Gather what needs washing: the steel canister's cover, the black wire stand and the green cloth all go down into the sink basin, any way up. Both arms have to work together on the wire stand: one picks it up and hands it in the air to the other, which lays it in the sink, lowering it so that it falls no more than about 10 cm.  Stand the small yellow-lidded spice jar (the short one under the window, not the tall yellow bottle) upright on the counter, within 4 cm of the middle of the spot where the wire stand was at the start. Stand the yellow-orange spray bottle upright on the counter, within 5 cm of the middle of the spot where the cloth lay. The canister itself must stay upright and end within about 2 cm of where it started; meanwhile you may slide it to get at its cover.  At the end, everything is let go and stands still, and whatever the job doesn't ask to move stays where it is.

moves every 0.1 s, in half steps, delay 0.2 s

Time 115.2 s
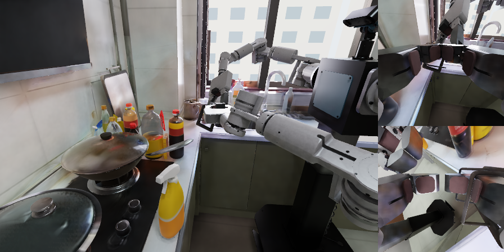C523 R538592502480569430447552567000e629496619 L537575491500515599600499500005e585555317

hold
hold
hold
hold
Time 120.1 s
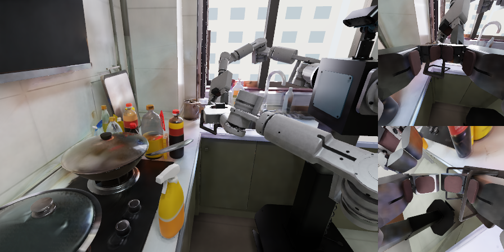C523 R538592502480569430447552567000e629496619 L537575491500515599600499500005e585555317

hold
hold
hold
hold
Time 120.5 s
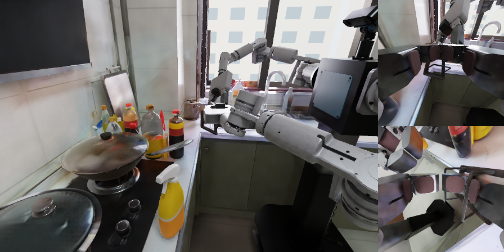C523 R538592502480569430447552567000e629496619 L537575491500515599600499500005e585555317

hold
hold
hold
hold
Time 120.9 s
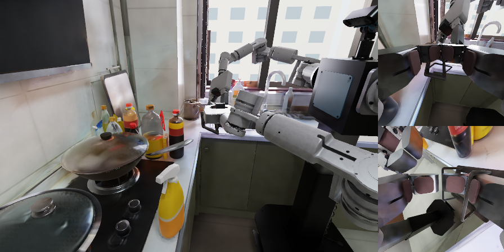C523 R538592502480569430447552567000e629496619 L537575491500515599600499500005e585555317

hold
hold
hold
hold
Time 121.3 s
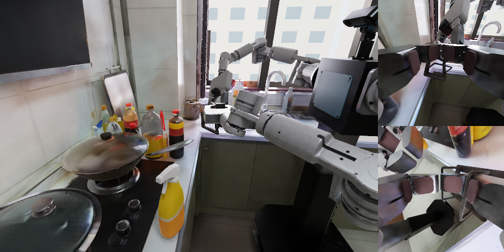C523 R538592502480569430447552567000e629496619 L537575491500515599600499500007e585555317

hold
hold
L499486475500500500513
L499470449500500500513
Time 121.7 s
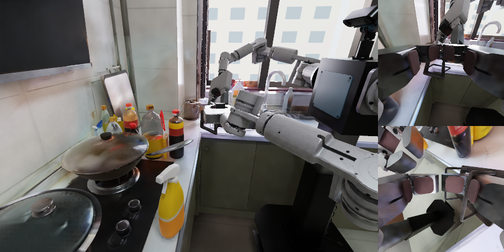C523 R538592502479569430447552567000e629496619 L537575491500515599600499500009e586555316

L497456430500500500540e525502452
L499450422500500500540e529508451
L497450420502500502540
L497452420500500500540
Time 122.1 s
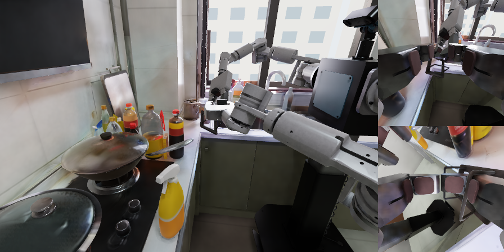C523 R538592502479569430447552567000e629496619 L537566480500515599600500500054e589553310

L495450419500498500525
L497450418500498500507e530490455
L497450418e529492461
L497452420
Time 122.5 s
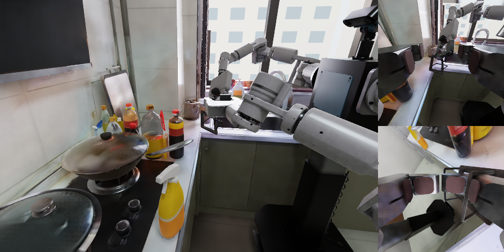C523 R538592502479569430447552567000e629496619 L537556463500515599600500500102e595551299

L497452420
L495450419
L495448419
L497448420
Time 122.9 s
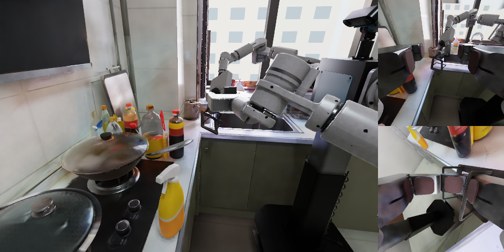C523 R538592502479569430447552567000e629496619 L538547446500515599600499500101e601547292

L498470453e510500490
L497492487e500510502
hold
hold
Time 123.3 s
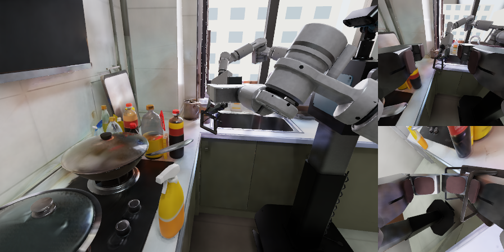C523 R538592502479569430447552567000e629496619 L537537433499514599600500501102e605544287

hold
hold
hold
hold
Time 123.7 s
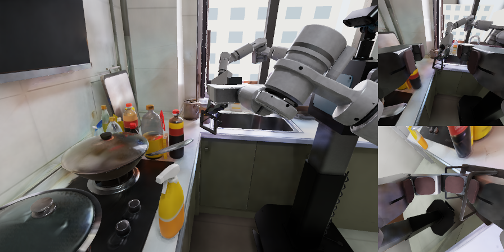C523 R538592502479569430447552567000e629496619 L537537433499514599600500501101e605545287

hold
hold
hold
hold
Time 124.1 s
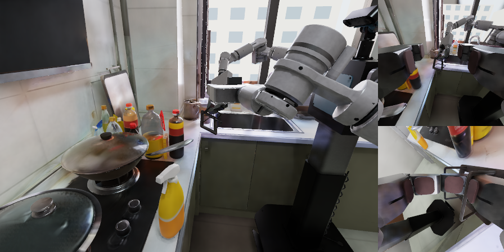C523 R538592502479569430447552567000e629496619 L537537433499514599600500501101e605545287

hold
hold
hold
R508500512502498500500e509496506
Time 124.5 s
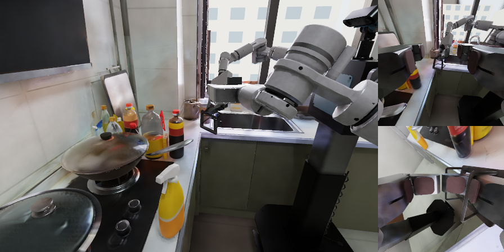C523 R538592502479569430447552567000e629496619 L537537433499514599600500501101e605545287

R529502545512494503500e528484512
R552504591522492503500e551466521
R573504637532490503500e574456528
R586506676540490503500e593454533
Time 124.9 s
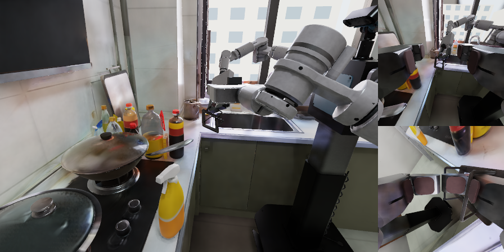C523 R542592508481573434444547568000e634493621 L537537433499514599600500501101e605545287

R595506705545494502500e605458533
R599504724545498500500e614466533
R598498728546502498500e610478530
R593496715542508497500e601490526
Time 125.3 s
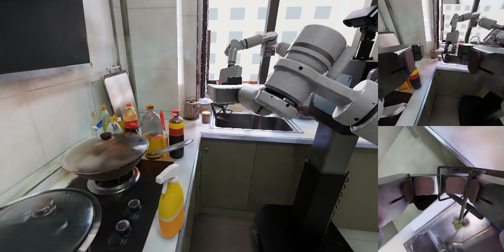C523 R562594548485590458439525575000e652485627 L537537433499514599600500501101e605545287

R583492682534510495500e587498523
R566492639526510495500e566504516
R538492580515506499500e541504511
R512496529e518502504
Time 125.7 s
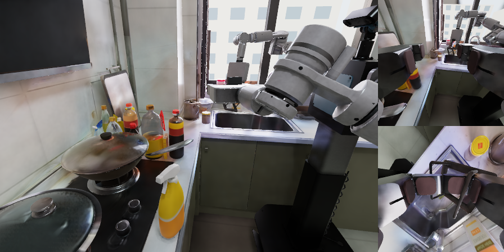C523 R581594590487598486444504582000e671483632 L537537433499514599600500501101e605545287

R501498504
hold
hold
hold
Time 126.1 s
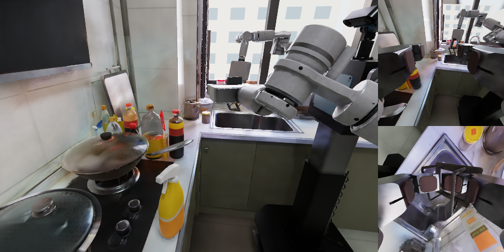C523 R585593597487599491445501584000e676483633 L537537433499514599600500501101e605545287

hold
hold
hold
hold
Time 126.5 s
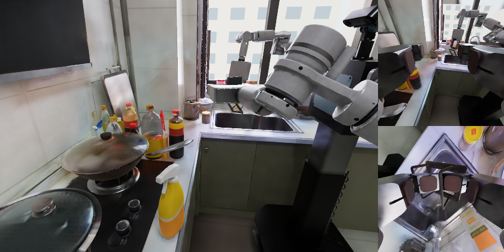C523 R585593597487599491445501584000e676483633 L537537433499514599600500501101e605545287

hold
hold
hold
R509544516503506497500e491508504
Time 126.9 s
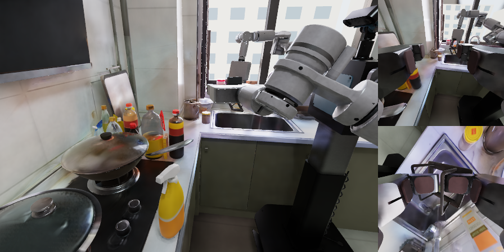C523 R585593597487599491445501584000e676483633 L537537433499514599600500501101e605545287

R540646554509518486500e475528513
R597748580516528473500e456550521
R657784571515528468500e453564527
R612664532506512481500e476540515
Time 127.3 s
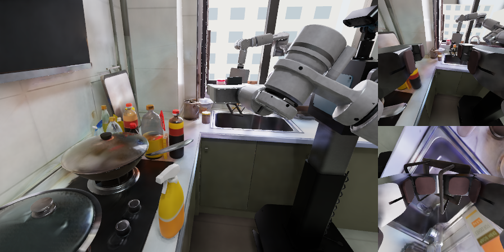C523 R589614605492600497453499589000e673487635 L537537433499514599600500501101e605545287

R612624512503508484500e483534513
R599612507503510488500e483532511
R569562501500504490500e490520506
R512512501
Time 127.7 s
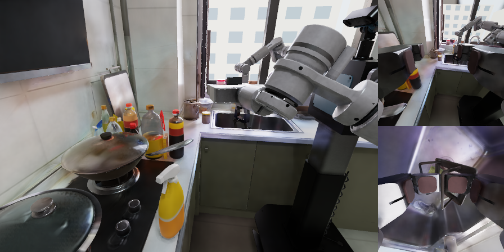C523 R614652613506600503464500593000e667495638 L537537433499514599600500501102e605545287

hold
hold
hold
hold
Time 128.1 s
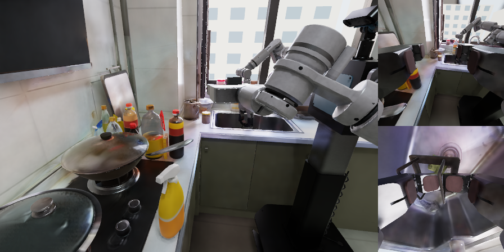C523 R619656613509600503466501594001e667498639 L537537433499514599600500501101e605545287

hold
hold
hold
hold
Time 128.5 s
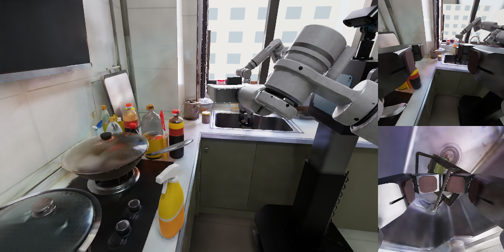C523 R619656613509600503465501594000e667498639 L537537433499514599600500501101e605545287

hold
hold
hold
hold
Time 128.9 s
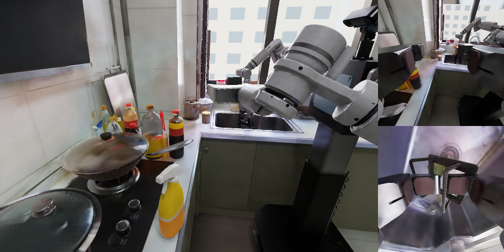C523 R619656613509600503465501594001e667498639 L537537433499514599600500501102e605545287

hold
hold
hold
hold
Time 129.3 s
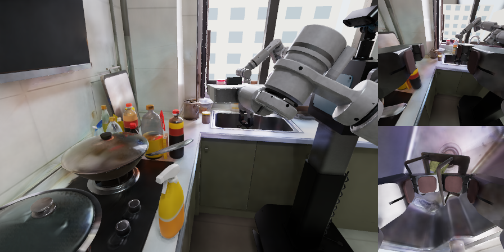C523 R619656613509600503465501594000e667498639 L537537433499514599600500501101e605545287

hold
hold
hold
hold
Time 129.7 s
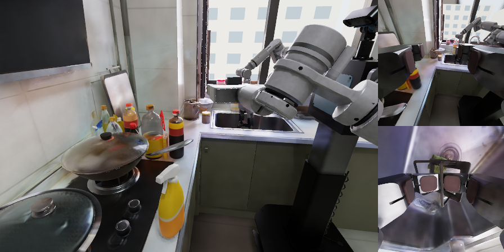C523 R619656613509600503465501594001e667498639 L537537433499514599600500501101e605545287

hold
hold
hold
hold
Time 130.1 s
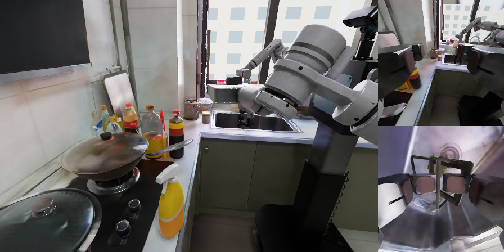C523 R619656613509600503465501594000e667498639 L537537433499514599600500501102e605545287

hold
hold
hold
hold
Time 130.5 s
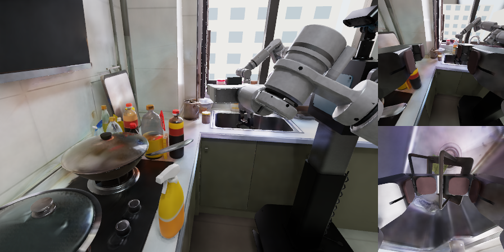C523 R619656613509600503465501594000e667498639 L537537433499514599600500501101e605545287

hold
hold
hold
hold
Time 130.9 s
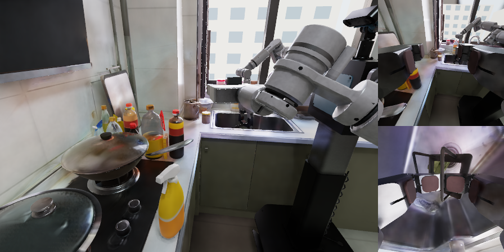C523 R619657613509600503465501594000e667498639 L537537433499514599600500501101e605545287

hold
hold
hold
hold
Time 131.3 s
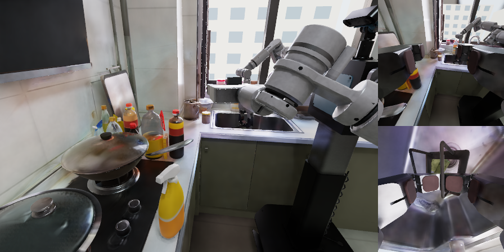C523 R619657613509600503465501594001e667498639 L537537433499514599600500501101e605545287

hold
hold
hold
hold
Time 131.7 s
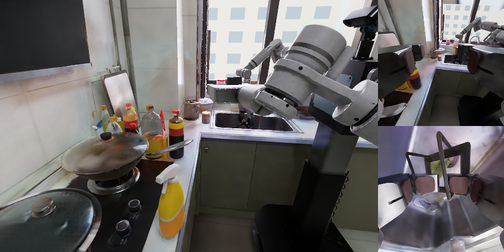C523 R619657613509600503465501594000e667498639 L537537433499514599600500501101e605545287

hold
hold
hold
hold
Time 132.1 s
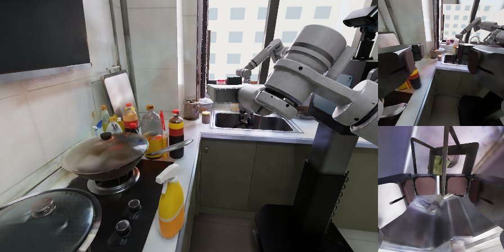C523 R619657613509600503465501594000e667498639 L537537433499514599600500501101e605545287

hold
hold
hold
hold
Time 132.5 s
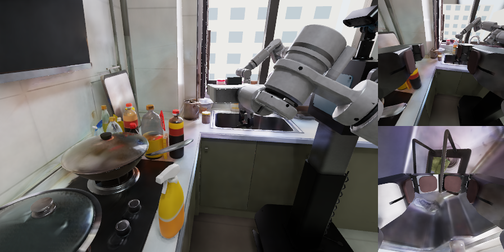C523 R619657613509600503465501594000e666498639 L537537433499514599600500501101e605545287

hold
hold
hold
hold
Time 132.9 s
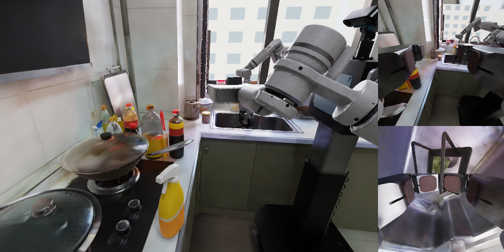C523 R619657613509600503466501594000e666498639 L537537433499514599600500501101e605545287

hold
hold
hold
hold
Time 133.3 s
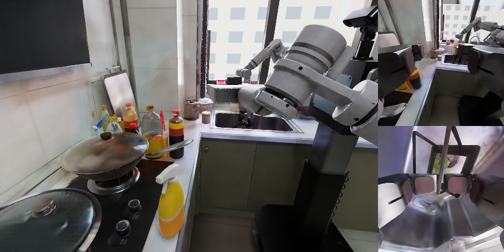C523 R619657613509600503466501594000e666498639 L537537433499514599600500501101e605545287

hold
hold
hold
hold
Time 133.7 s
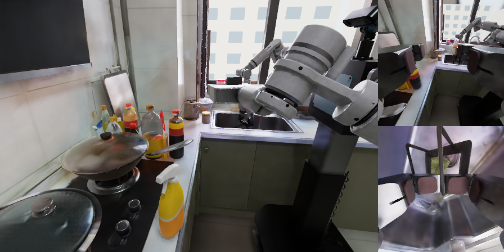C523 R619657613509600503466501594000e666498639 L537537433499514599600500501101e605545287

hold
hold
hold
hold
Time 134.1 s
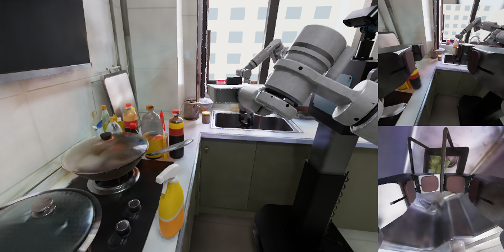C523 R619657613509600503466501594000e666498639 L537537433499514599600500501101e605545287

hold
hold
hold
hold
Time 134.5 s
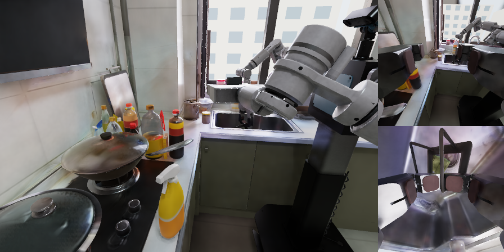C523 R619657613509600503466501594001e666498639 L537537433499514599600500501102e605545287

hold
hold
hold
hold
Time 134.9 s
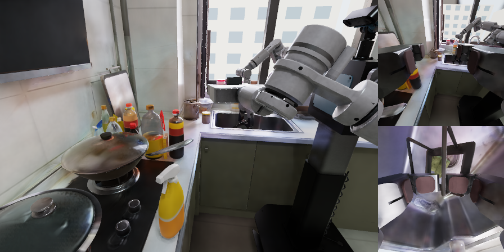C523 R619657613509600503466501594000e666498639 L537537433499514599600500501101e605545287

hold
hold
hold
hold
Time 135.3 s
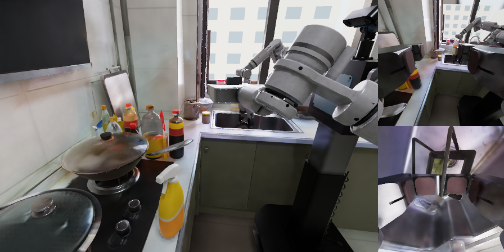C523 R619657613509600503466501594000e666498639 L537537433499514599600500501101e605545287

hold
hold
hold
hold
